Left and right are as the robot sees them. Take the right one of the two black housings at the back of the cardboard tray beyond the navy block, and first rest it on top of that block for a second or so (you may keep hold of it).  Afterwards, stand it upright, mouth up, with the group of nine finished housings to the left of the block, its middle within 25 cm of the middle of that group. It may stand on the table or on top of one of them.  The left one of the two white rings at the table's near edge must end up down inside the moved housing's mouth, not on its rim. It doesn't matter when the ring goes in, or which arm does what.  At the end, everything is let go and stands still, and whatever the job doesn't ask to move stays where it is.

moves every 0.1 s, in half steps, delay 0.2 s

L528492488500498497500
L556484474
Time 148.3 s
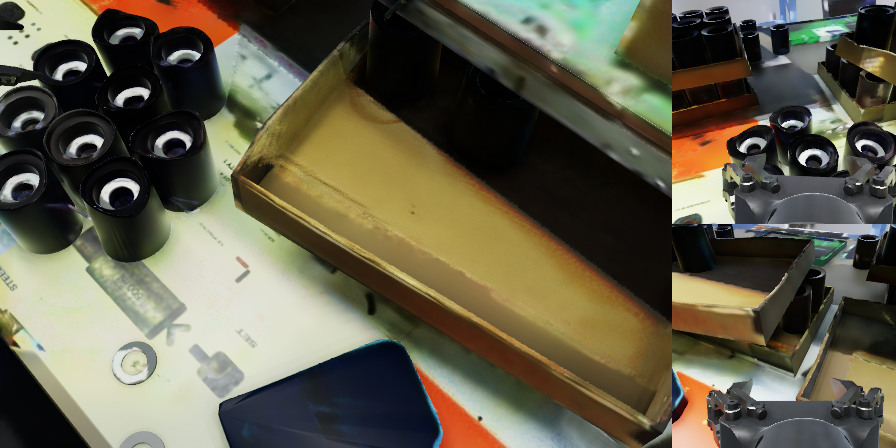C560 R574660256521562576596503471090e483617143 L404650400572556541546505411089e316623291

L593474456501496494492
L611466450502494493492
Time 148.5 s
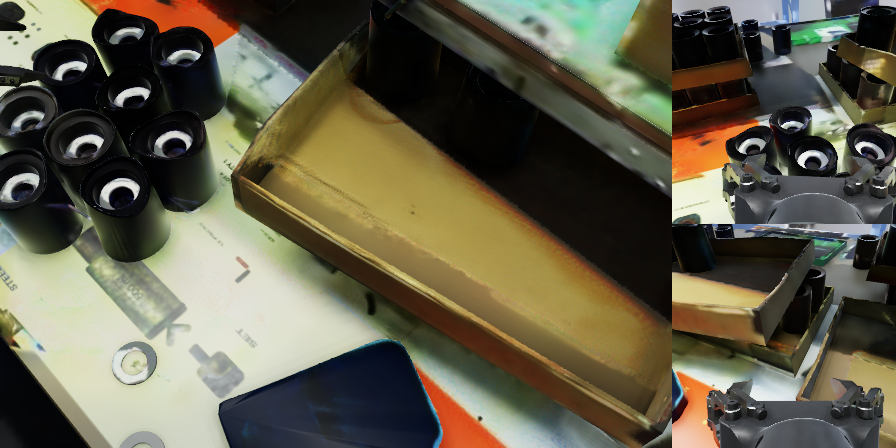C560 R574660256521562576596503471090e483617143 L406650398572556541547504412089e317624290

L623462440504496492488e453438537
L617472435502498496492
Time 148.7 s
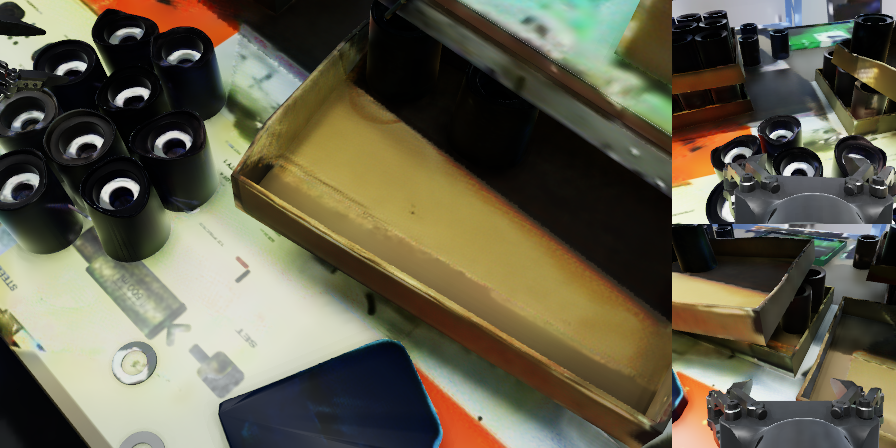C560 R574660256521562576596503471090e483617143 L416647395572554544550503414085e318625290

L618478434500498497490
L623474440501496494494e507472586
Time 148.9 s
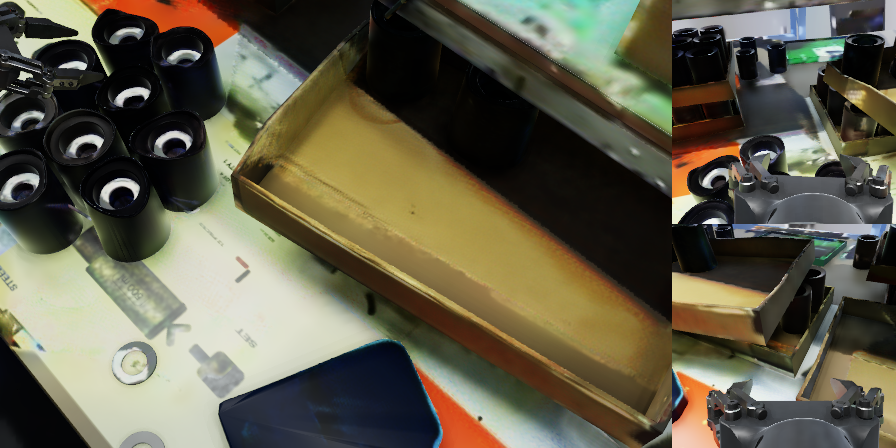C560 R574660256521562576596503471090e483617143 L427643390572552547553503415078e315620294

L624474444502496496491e530488599
L626478446502496496494
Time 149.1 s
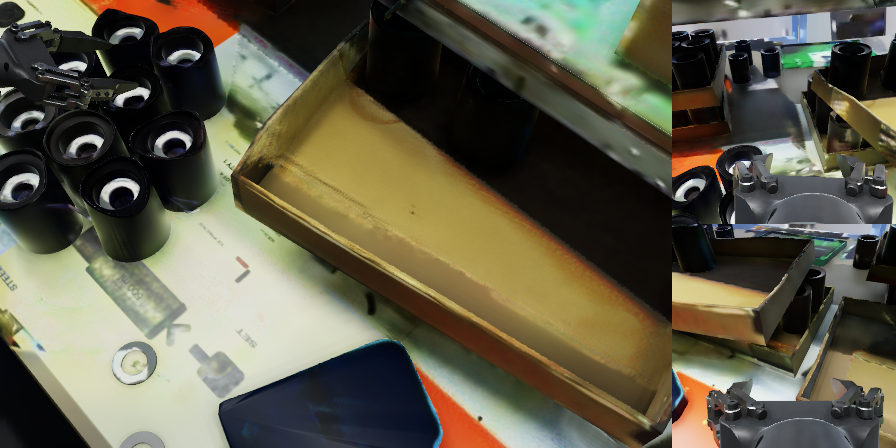C560 R574660256521562576596503471090e483617143 L439641385571551548555502417073e314617301

L629478451502496496492
L632480454501496494495e603534594
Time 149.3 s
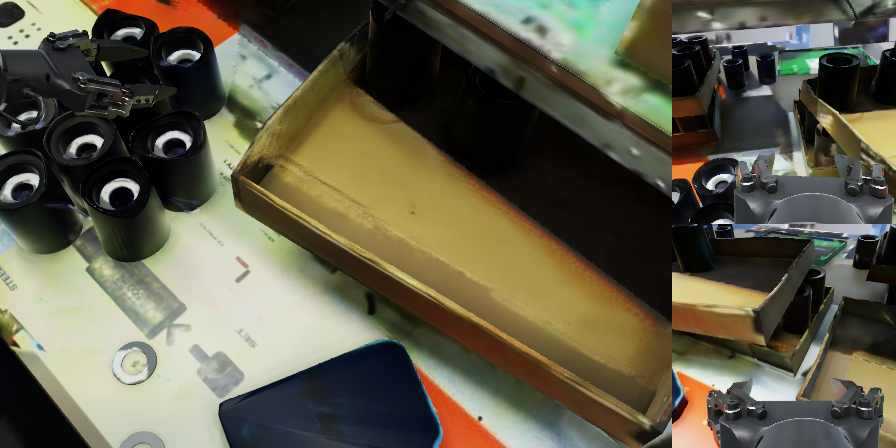C560 R574660256521562576596503471090e483617143 L451639380570550551558502418068e318617311

L633482461502496496492e620536586
L632488466502496496495
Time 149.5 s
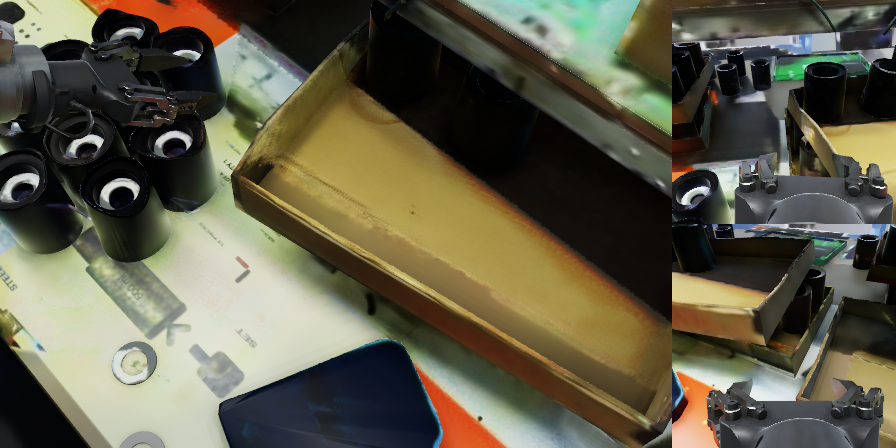C560 R574660256521562576596503471090e483617143 L463638376570548553560501420064e327621320

L633492468502496496493
L631496472502494499495e648536538
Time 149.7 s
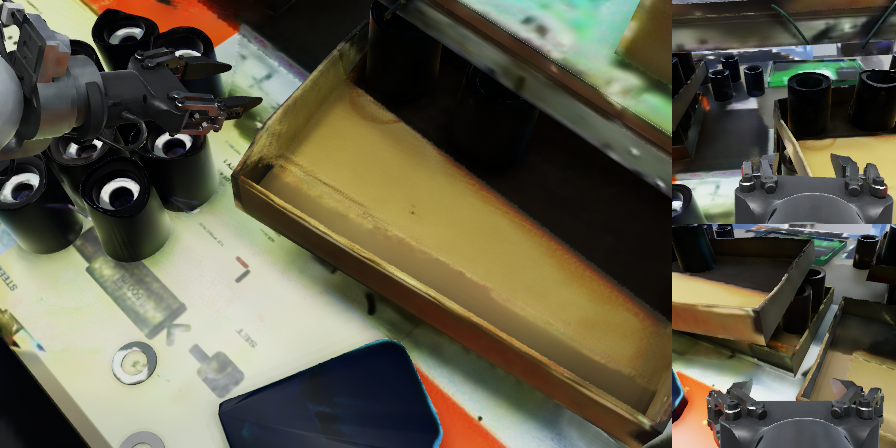C560 R574660256521562576596503471090e483617143 L476636372569547555562501422059e340625328

L629496476502494499493e651526528
L629496479502492499500
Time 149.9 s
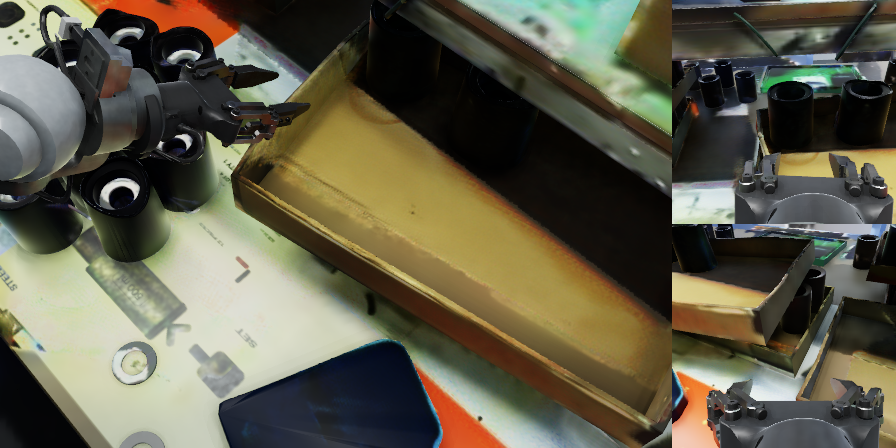C560 R574660256521562576596503471090e483617143 L489636369568546557564500423056e355630331

L629502482502492499494
L630504481502492499500e641494503
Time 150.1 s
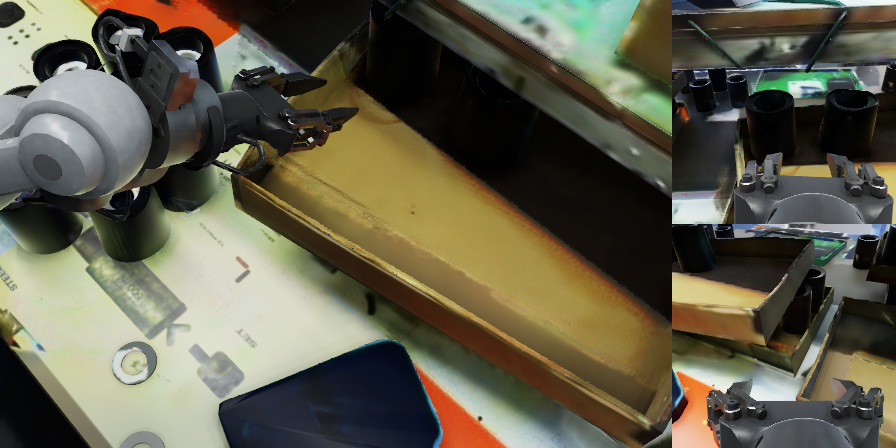C560 R574660256521562576596503471090e483617143 L502635367567545559566500425052e370633333

L626504484501490502494e633478506
L626502484503492500500
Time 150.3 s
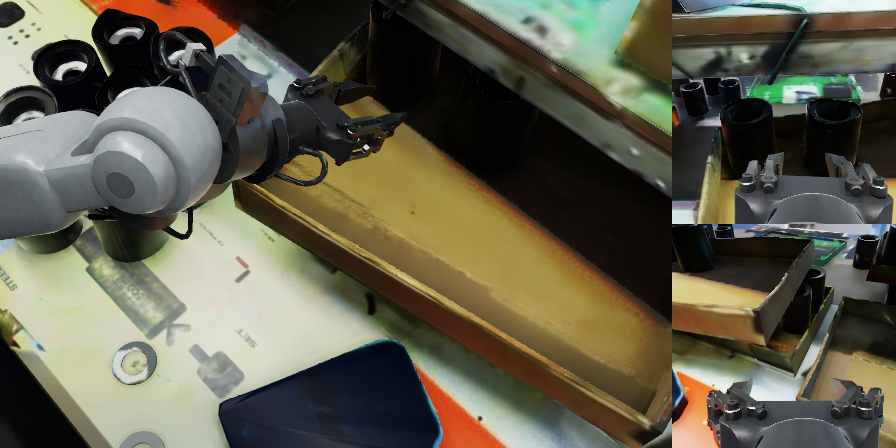C560 R574660256521562576596503471090e483617143 L515635364566544561568500427048e385635332

L604502486502494499495
L579508493501494502500
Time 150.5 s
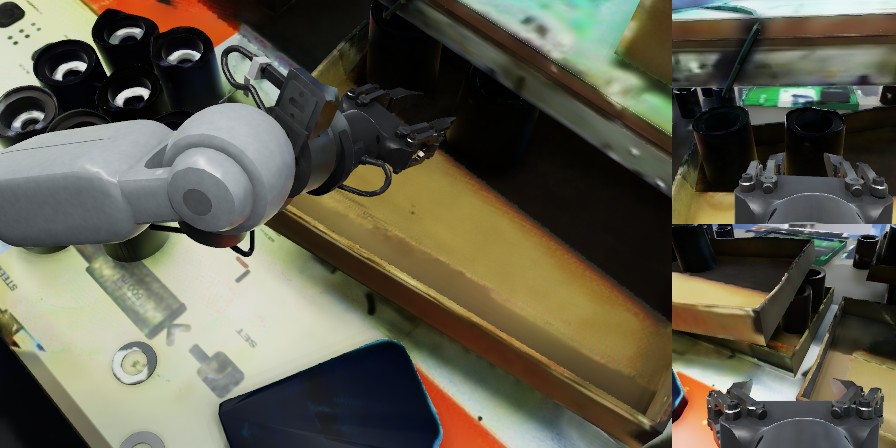C560 R574660256521562576596503471090e483617143 L528634362564544563570500429045e398633333

L541504500e543472509
L512502503e514478517
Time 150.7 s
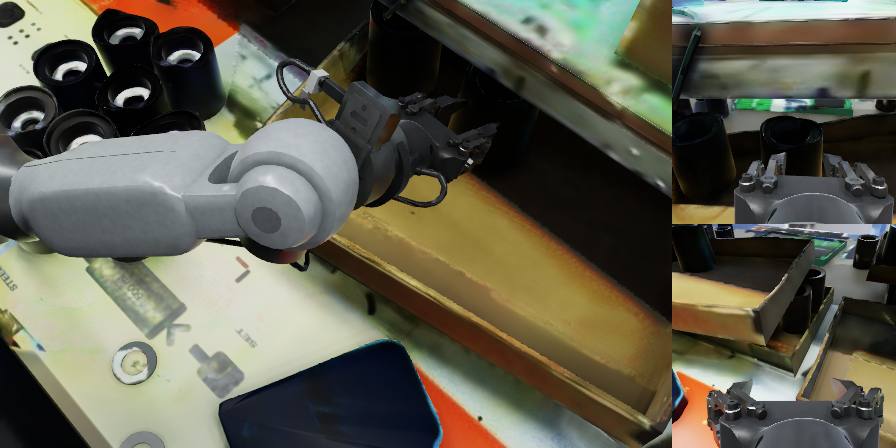C560 R574660256521562576596503471090e483617143 L538635361563543564571500430043e408631331

L499498508
hold
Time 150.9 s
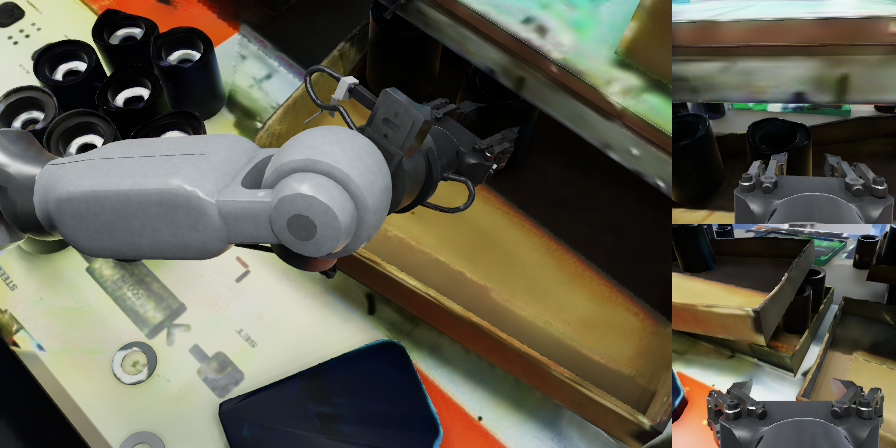C560 R574660256521562576596503471090e483617143 L541635360562544565572500431042e412629331

hold
hold
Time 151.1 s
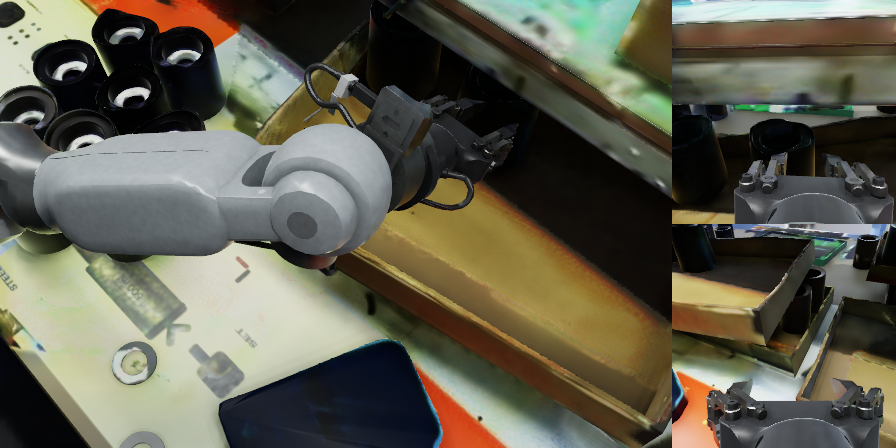C560 R574660256521562576596503471090e483617143 L541635361562544565572501431042e412628332

hold
L517500515497500502500
L535500531494500505500
L542500540494500505500e538450528
L539506543495500507500e535444534
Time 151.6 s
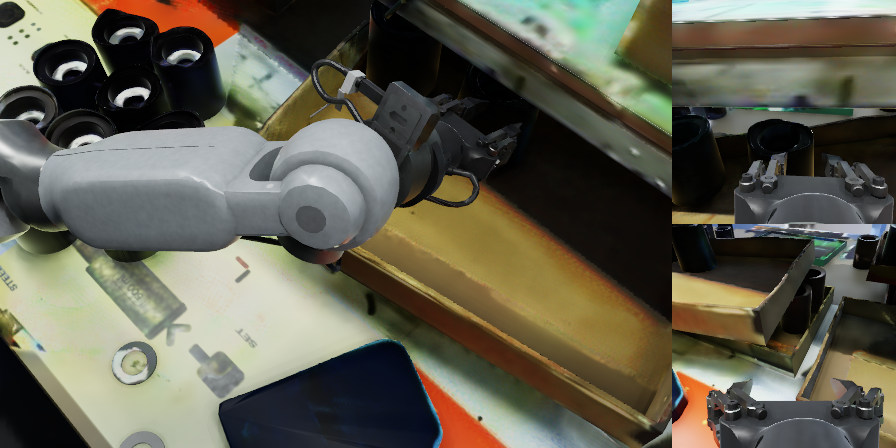C560 R574660256521562576596503471090e483617143 L544636362562545564572500431042e414627333

L530510538498500507500
L522516528
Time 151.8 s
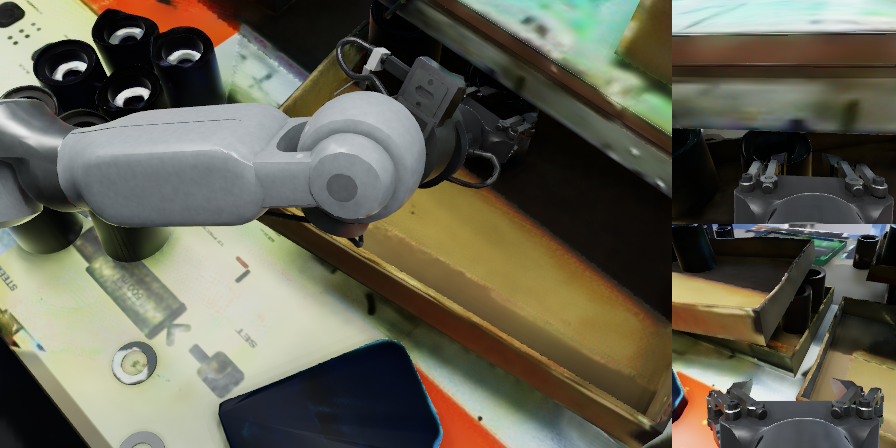C560 R574660256521562576596503471090e483617143 L548636366561548563572500431042e417622335

L519522518497500502500e513466520
L518520519e513458526
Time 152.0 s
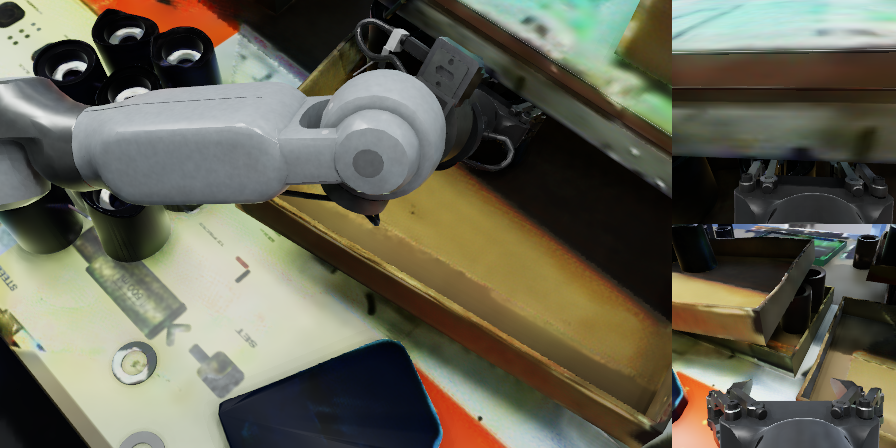C560 R574660256521562576596503471090e483617143 L551637369560550563572500431042e420618337

L509506518501500502486
L501506507501500502486
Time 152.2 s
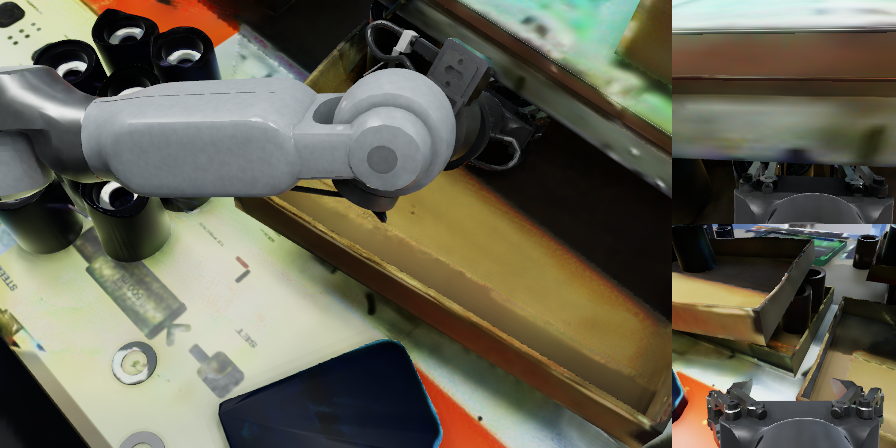C560 R574660256521562576596503471090e483617143 L553639371560551562572500431042e421616339

L500502500501500502477e502472519
L502502499500500500484e502464524
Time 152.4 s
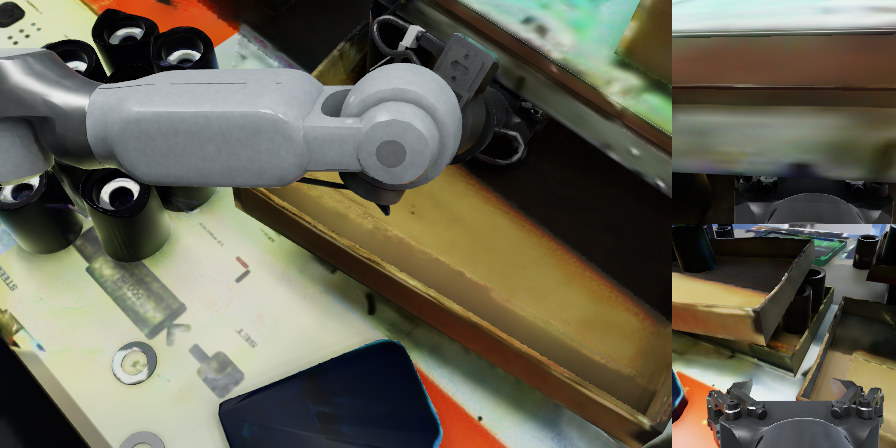C560 R574660256521562576596503471090e483617143 L553640372559551562572500431034e422613341

L500500503501500502476
L498504501501500502482
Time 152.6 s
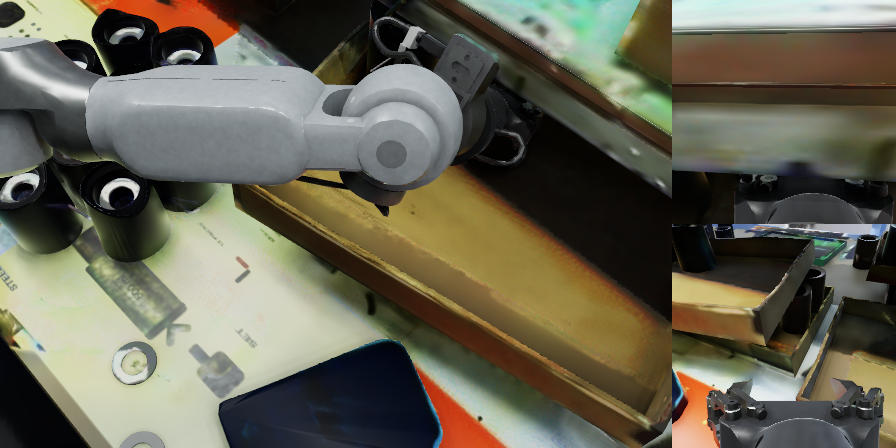C560 R574660256521562576596503471090e483617143 L554640372559551562572500431022e422611342

L491496492500500500483
L483490482500500500483e490474523
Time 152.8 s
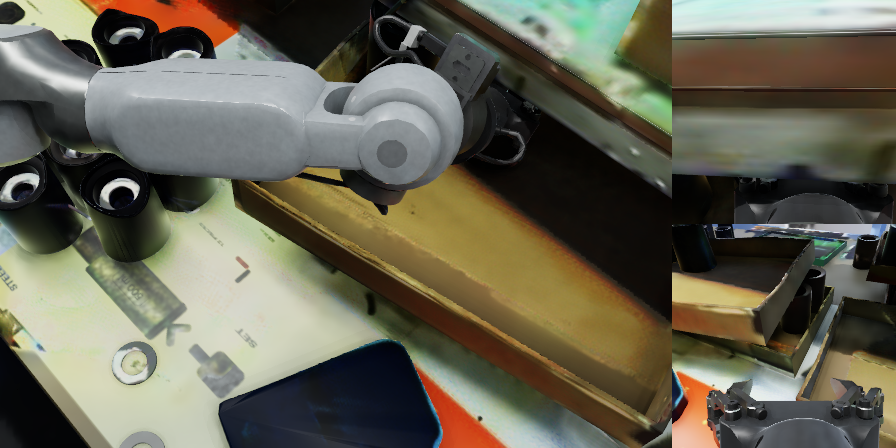C560 R574660256521562576596503471090e483617143 L554639372559551562572501431018e422609343

L483484478e490470526
L485478478
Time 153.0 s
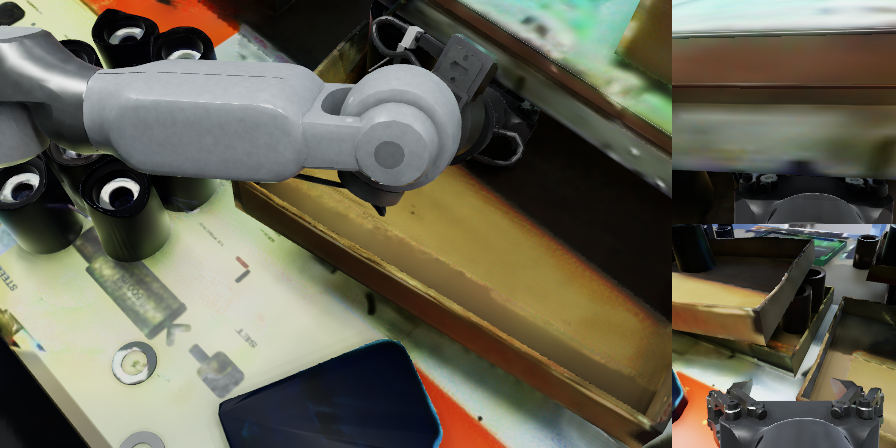C560 R574660256521562576596503471090e483617143 L552639372559551562573501431018e421609344

L490484487
L498492494
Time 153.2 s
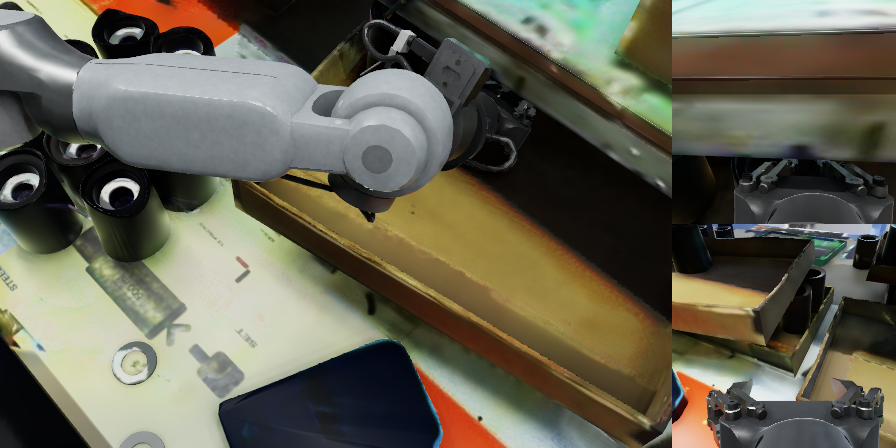C560 R574660256521562576596503471090e483617143 L550638369559552562572501431018e420607345

hold
hold
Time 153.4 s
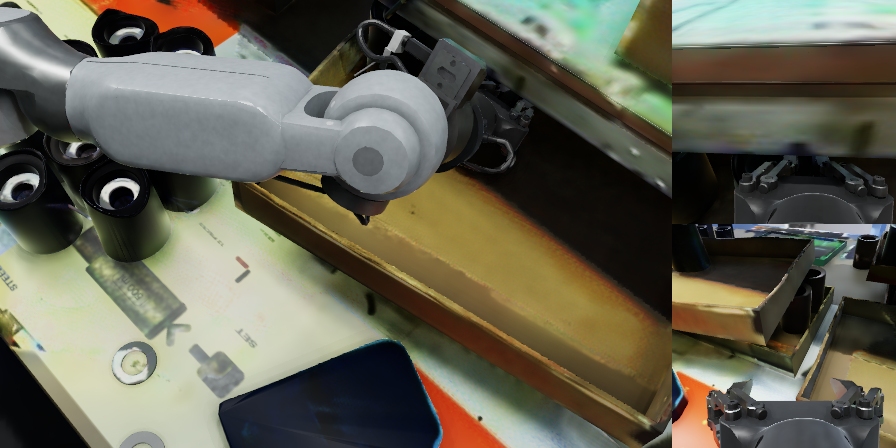C560 R574660256521562576596503471090e483617143 L550637368559551562572501431018e419607346

hold
L485482471500510500490
L471466444500520500490
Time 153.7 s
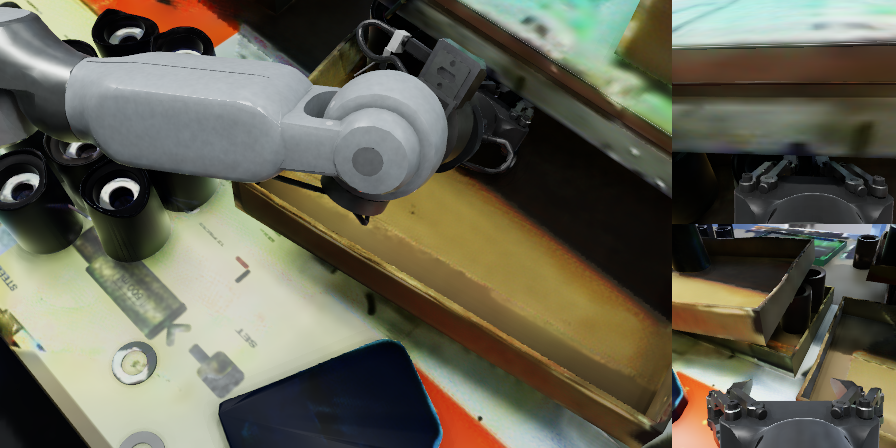C560 R574660256521562576596503471090e483617143 L550637368559551562572501431018e419607346

L457448411500532500490
L450440389499540498490
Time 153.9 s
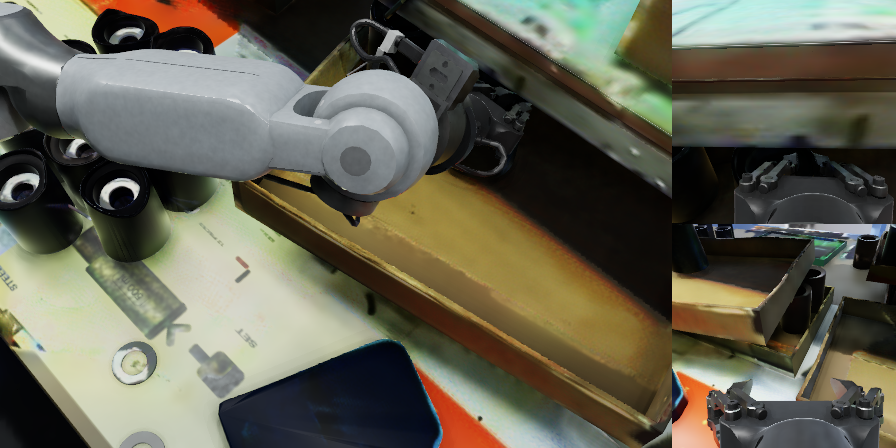C560 R574660256521562576596503471090e483617143 L547636365561552560569501428018e417607348

L444434381500544497490e429458546
L442434380500544497490e437446545
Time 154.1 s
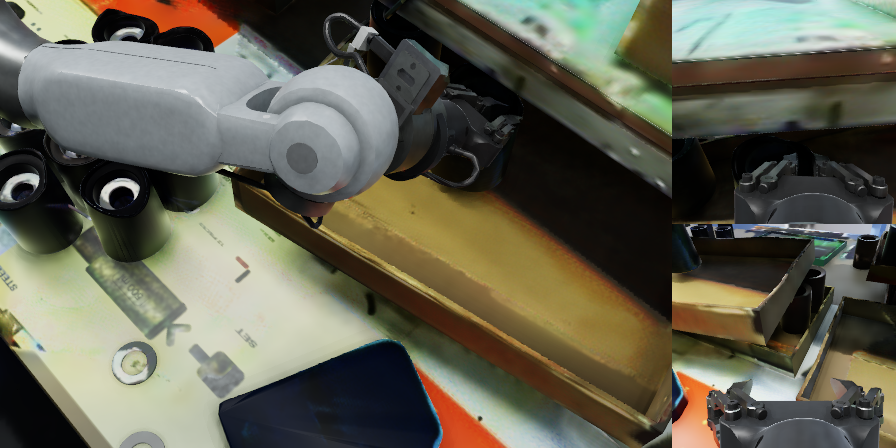C560 R574660256521562576596503471090e483617143 L543631357567552552560501420018e410606351

L442438380502544499490
L440448377502544499490
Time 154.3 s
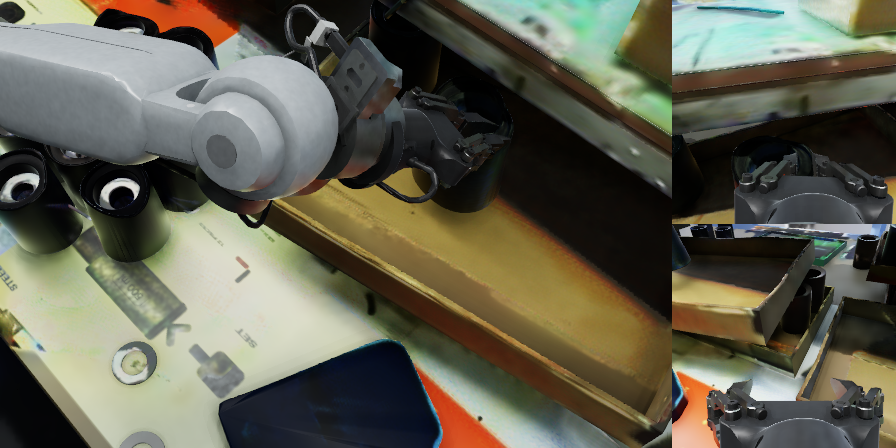C560 R574660256521562576596503471090e483617143 L537625345575552541548501412018e403602355

L434468376499544498490
L429482375499544498490e442458523
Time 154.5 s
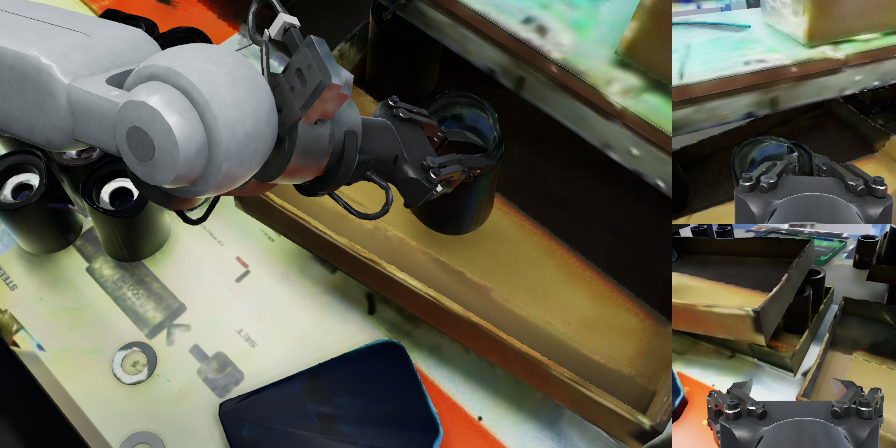C560 R574660256521562576596503471090e483617143 L531620334580552529534501406018e397598359

L427492376500542500490e446452522
L426494375502544499490
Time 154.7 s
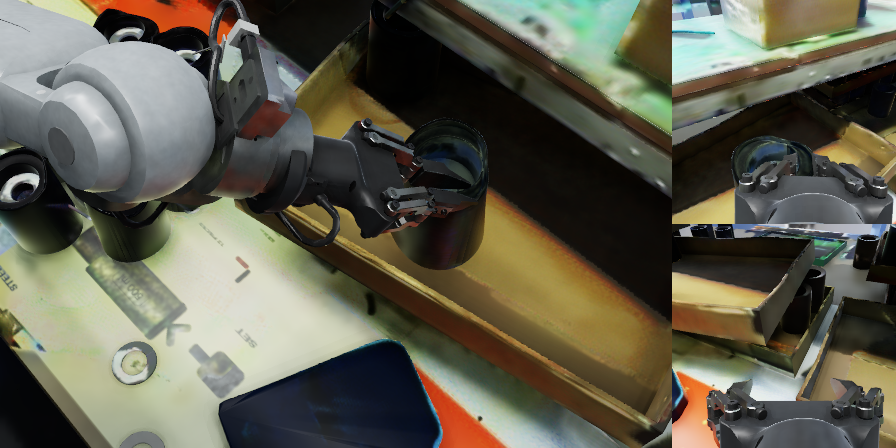C560 R574660256521562576596503471090e483617143 L525617322584551516519500402018e392596361

L428510378500542500490
L429526382500540503490
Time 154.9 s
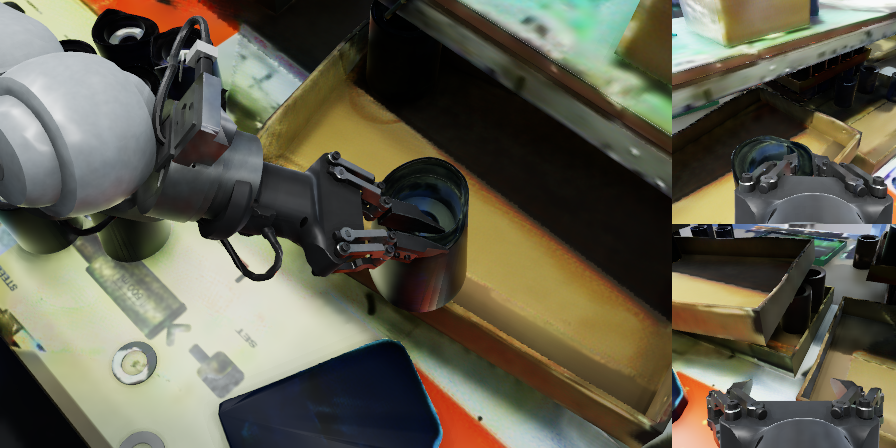C560 R574660256521562576596503471090e483617143 L518616309586551504504501400018e386592362

L451574416500528503490e473498501
L470616452498514501490e478514495
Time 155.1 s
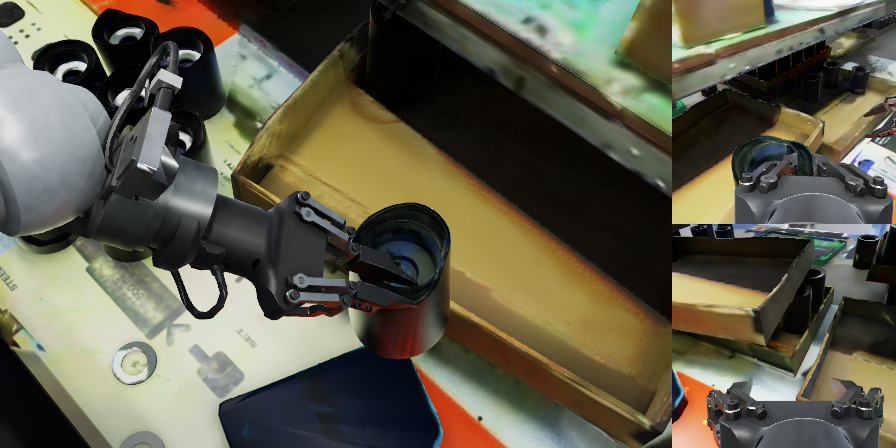C560 R574660256521562576596503471090e483617143 L511617298586551491489501401018e382591363

L481646479498504504490
L486650488
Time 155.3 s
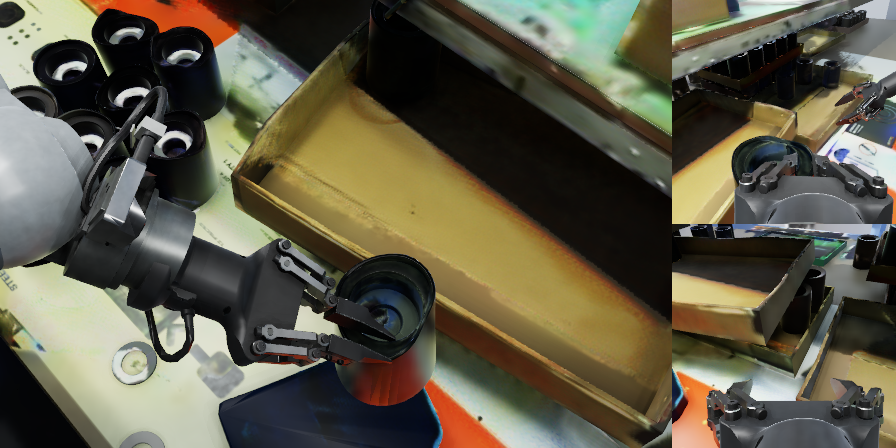C560 R574660256521562576596503471090e483617143 L508624290585550484481502402018e380592363

L489646493
L491644492
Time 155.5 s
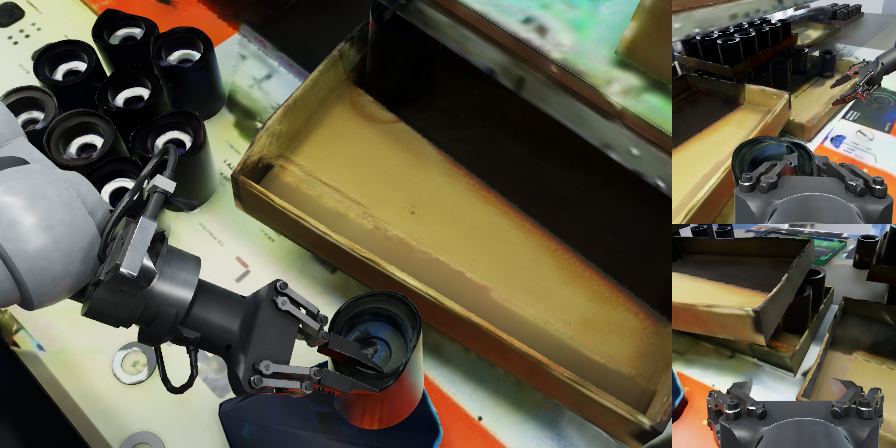C560 R574660256521562576596503471090e483617143 L506638289585550483480502402018e378595361

L492614493
L495590497e493542478
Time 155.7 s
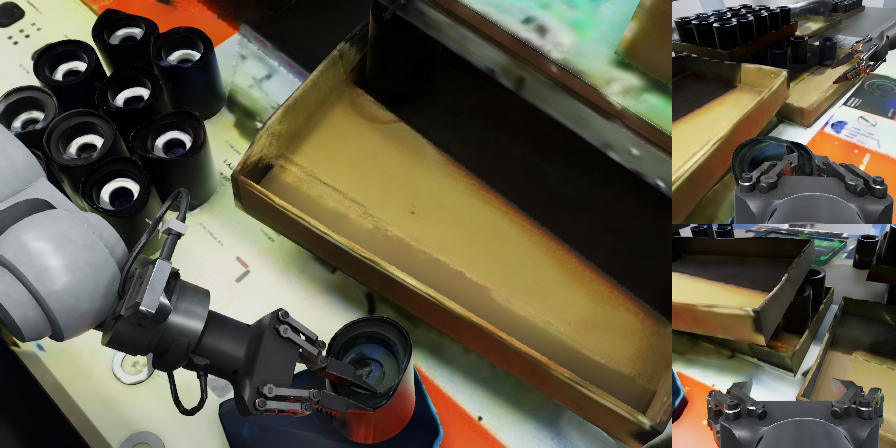C560 R574660256521562576596503471090e483617143 L506652288585550483480502402018e378600359

L499556498e491534482
L497542500
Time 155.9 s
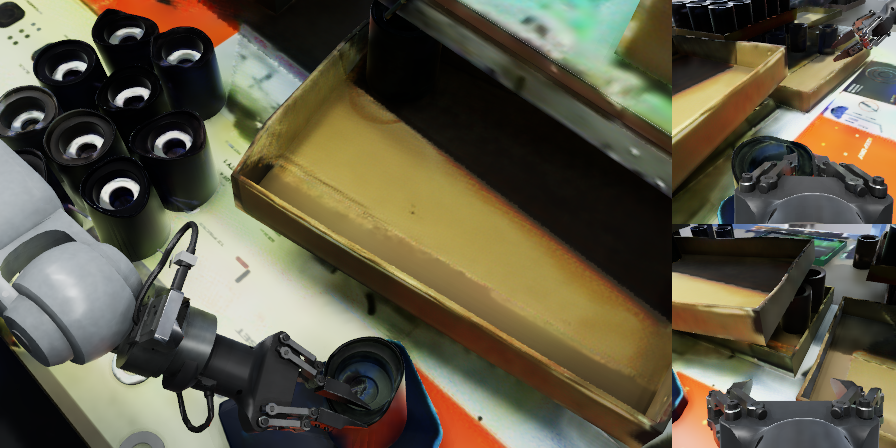C560 R574660256521562576596503471090e483617143 L505662288584551483479502402018e377604357

L500516500
L499508498
